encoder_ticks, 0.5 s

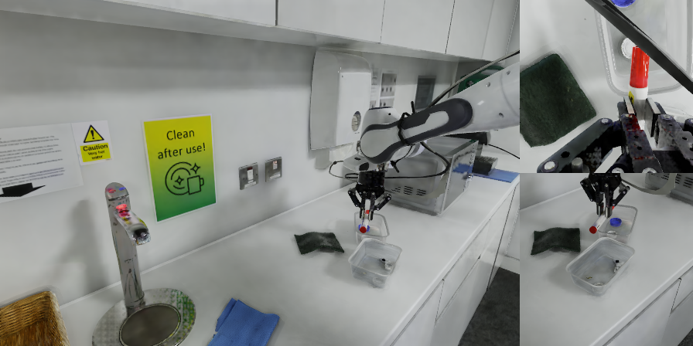R joints -23 12 12 -107 -2 120 -128, 600 -129 112, 2 -1 -100, -89 -46 -1, 16. Camera 143 647 523, 76 -58 -30, -61 -79 -1
1782,2189,2184,834,2025,3413,592,16

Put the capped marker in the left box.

1804,1977,2210,434,2230,3729,597,0
